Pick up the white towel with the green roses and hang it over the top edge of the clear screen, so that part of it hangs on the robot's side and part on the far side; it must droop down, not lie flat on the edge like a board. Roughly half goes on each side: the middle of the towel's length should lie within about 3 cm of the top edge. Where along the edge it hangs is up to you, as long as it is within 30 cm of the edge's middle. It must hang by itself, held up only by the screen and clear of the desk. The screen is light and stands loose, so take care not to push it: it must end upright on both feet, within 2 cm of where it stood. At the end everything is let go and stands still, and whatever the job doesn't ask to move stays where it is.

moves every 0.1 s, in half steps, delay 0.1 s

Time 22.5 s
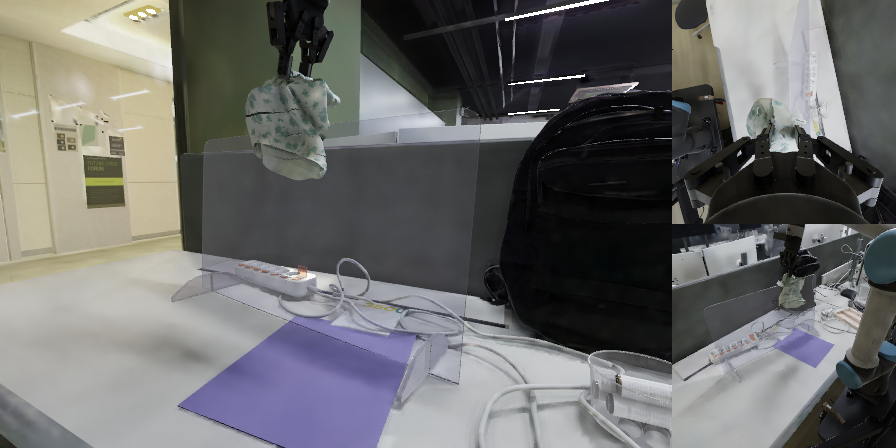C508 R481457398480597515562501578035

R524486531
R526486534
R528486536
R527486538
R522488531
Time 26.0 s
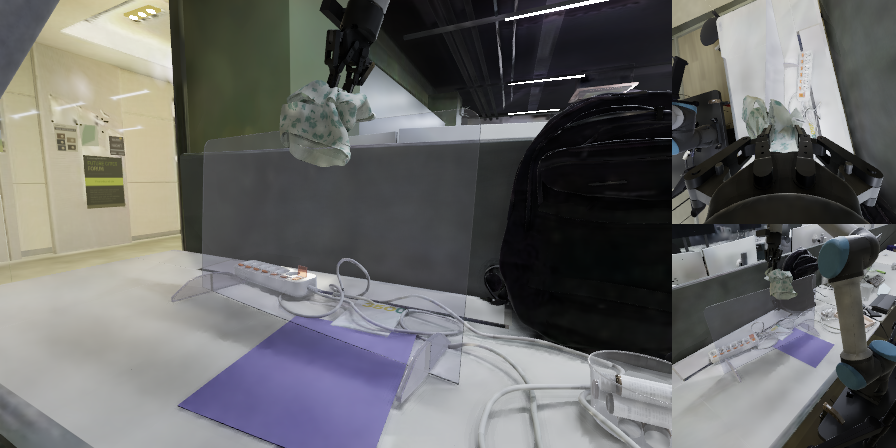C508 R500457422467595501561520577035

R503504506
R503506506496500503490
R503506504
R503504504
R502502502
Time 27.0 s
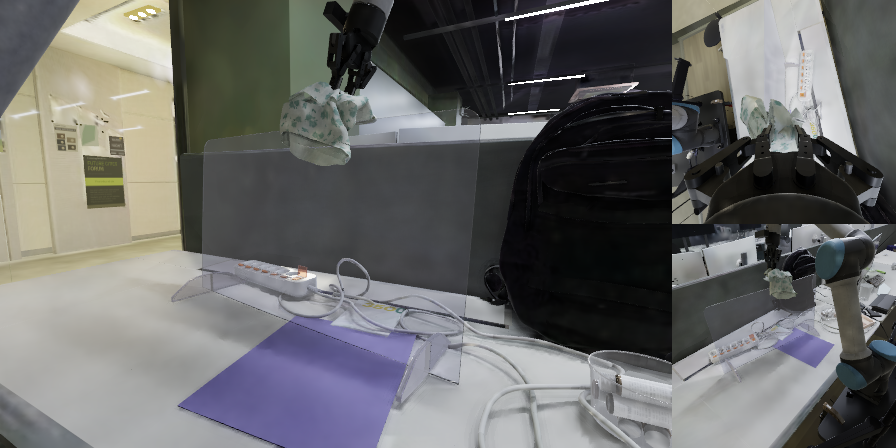C508 R501458423466594499560523576035

R500502500
R500504500
R500506500
R500508500
R498510498
R498510498
R498508498
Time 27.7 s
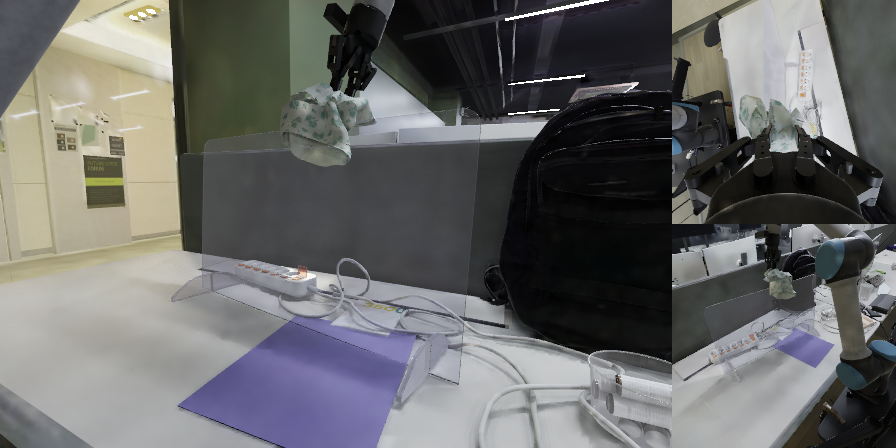C508 R501459423466594499560523576034

R496506498
R496506498
R496506498
R496506498
R499506496
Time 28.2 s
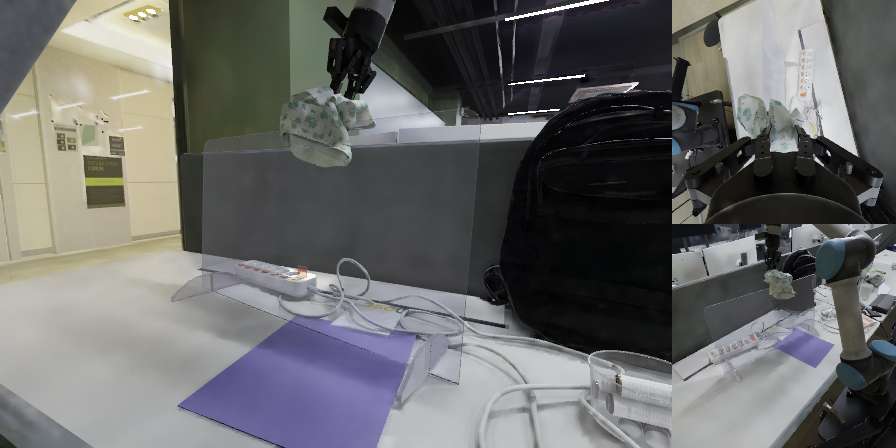C508 R501460423466594499560523576034

R499506496
R499504496
R499504496500498500490
R497504496
R496506498
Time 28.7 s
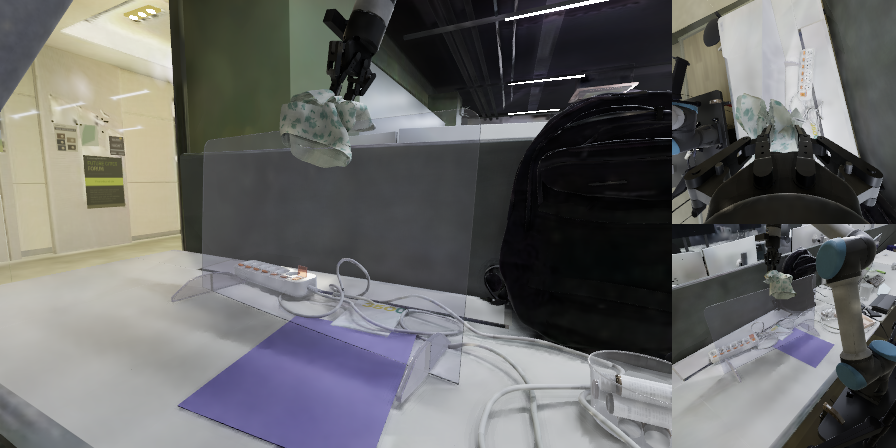C508 R500461423466594499560523576034

R498506498
R498504498
hold
hold
hold
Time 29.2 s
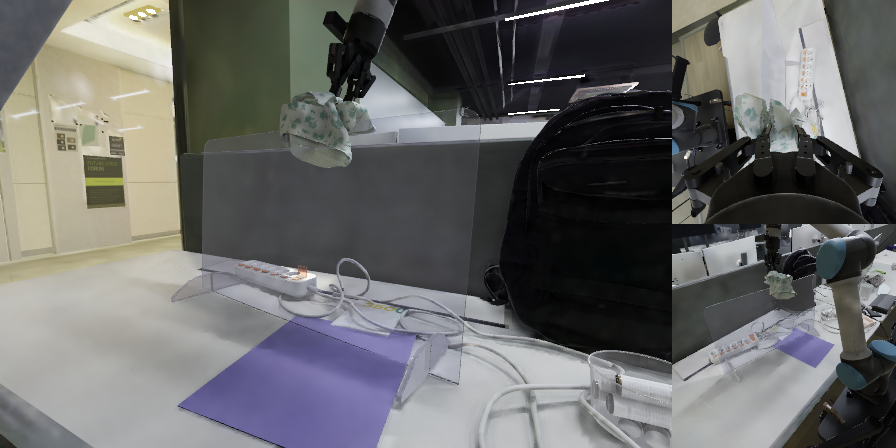C508 R500463423465594498560523577034

R498498498
R498498498
hold
hold
hold
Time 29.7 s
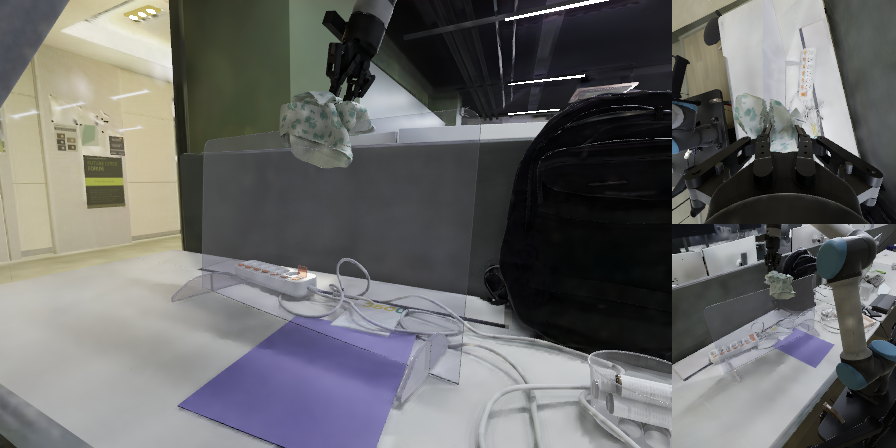C508 R500462423466594499560523577034

hold
hold
hold
R504498502500500500516
R505498507500500500516
R509496511500500500526
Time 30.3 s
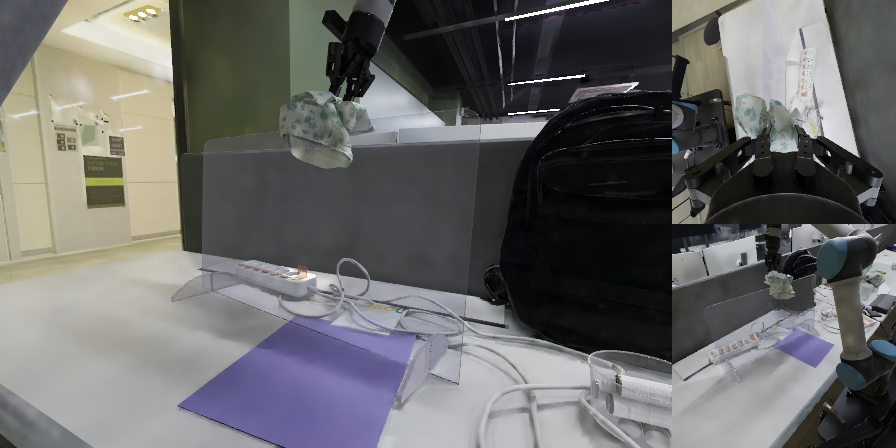C508 R500462423466594499560523577034

R510496513500500500526
R512492514500500500527
R510488513500500500514
R509476511500500500508
R507466511498500500506
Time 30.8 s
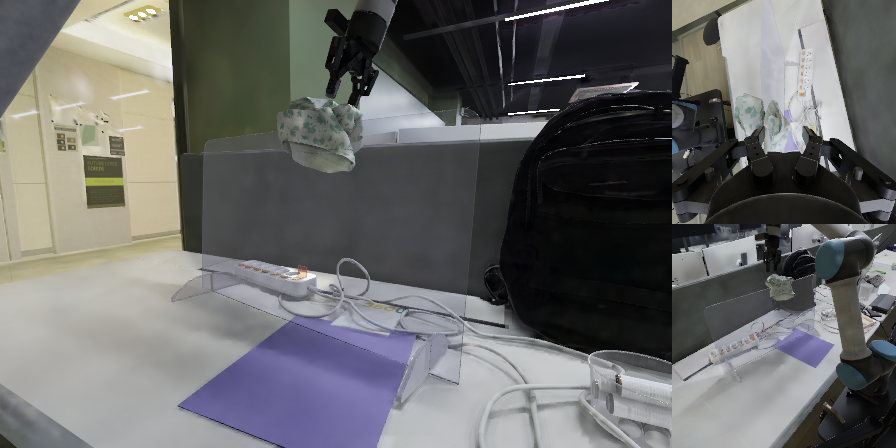C508 R501461424466594499560523577060

R493436493509500491509
R481412477521502480508
R460400452525502479513
R444394430527502477513
R446416433522500483514
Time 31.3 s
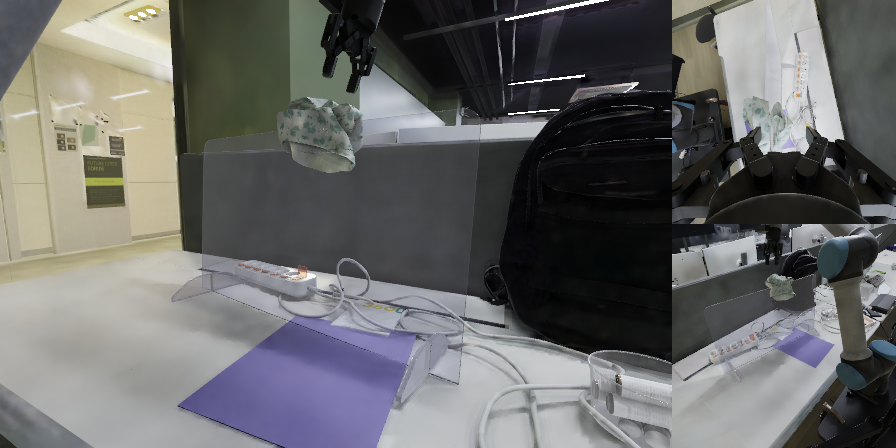C508 R500451422471596505561514578071

R455440444516500488513
R465460457511500493508
R476474469507500495506
R481482475
R484486480
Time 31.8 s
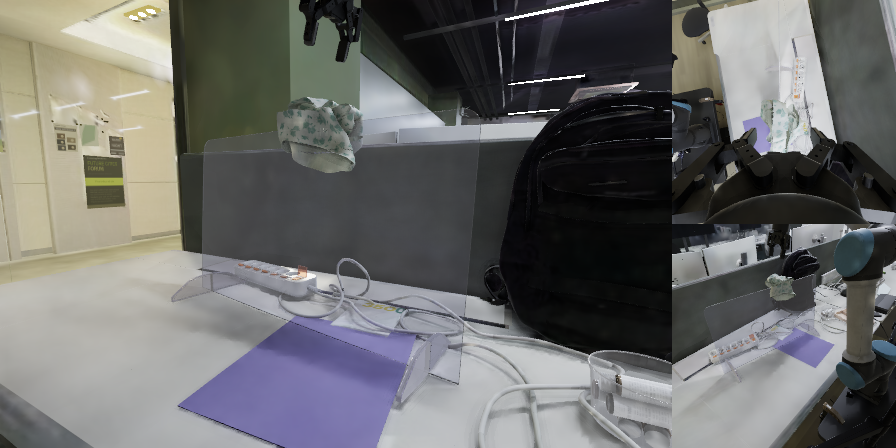C508 R493442414478597513562504579085

R486490482
R488492484502500498500
R490492487
R491494489
R493494489
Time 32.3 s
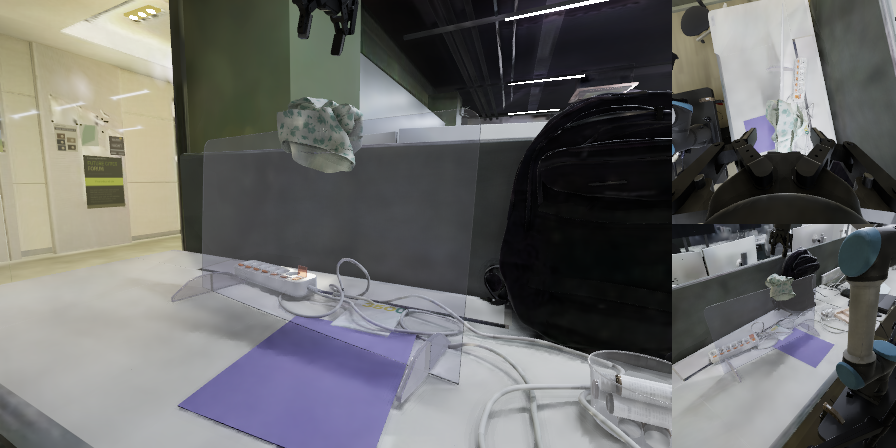C508 R491440411479597514562502579085

R493494491
R493494491502500500500
R495496491
R495496493
R495496493
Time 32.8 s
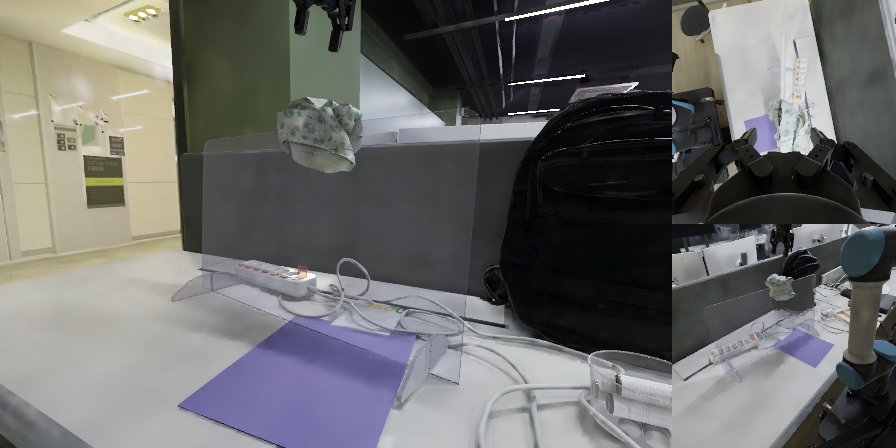C508 R490439410479597514562502579085

R495496493502500498500
R495496493
R497496496
R497496496
R497496496
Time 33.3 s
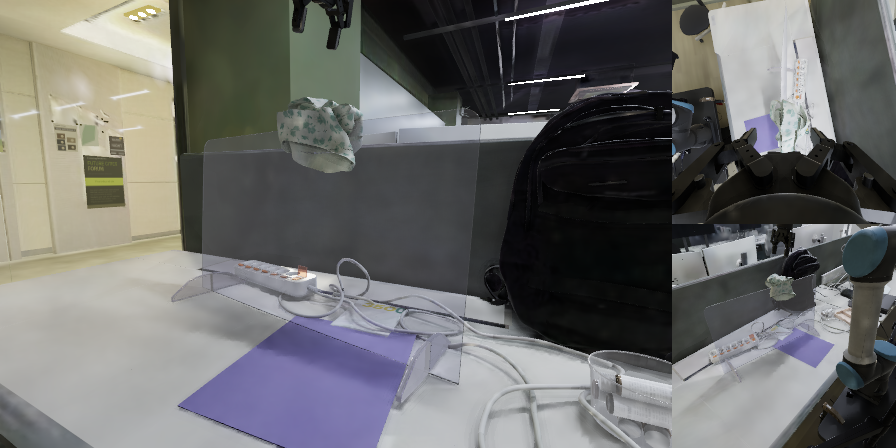C508 R489438409480597515561501579085

R497498494
R497498494
R497498494
R497498496
R498498498
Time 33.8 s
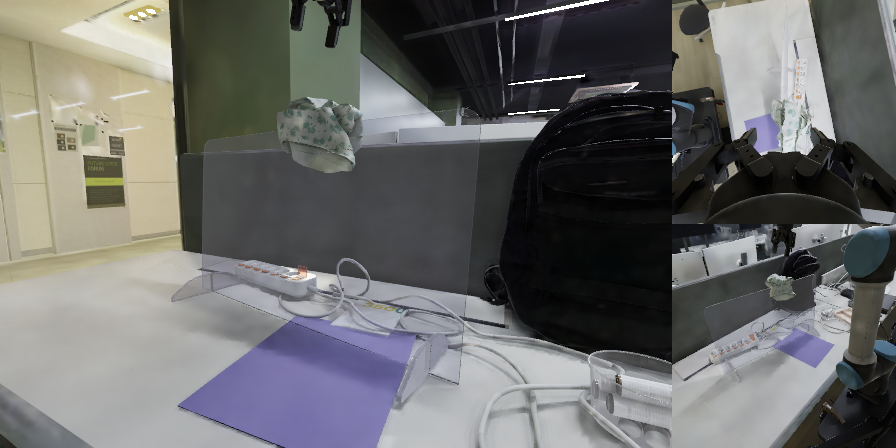C508 R489438408480597515561500579085

hold
hold
hold
hold
hold
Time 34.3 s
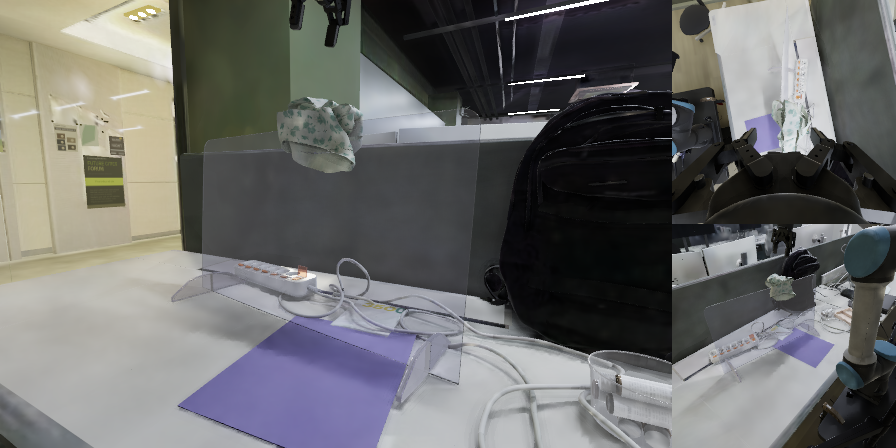C508 R488438408480597515561500579085

hold
hold
hold
hold
hold
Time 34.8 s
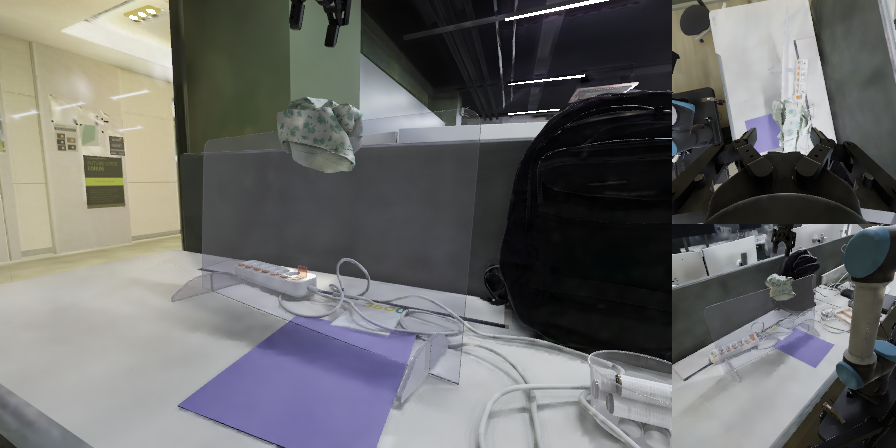C508 R488438408480597515561501579085

hold
hold
hold
hold
hold
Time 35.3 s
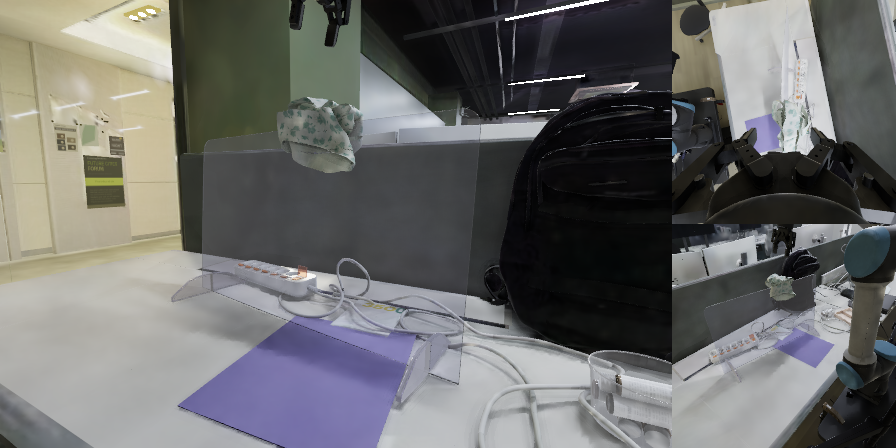C508 R488438408480597515561500579085

done
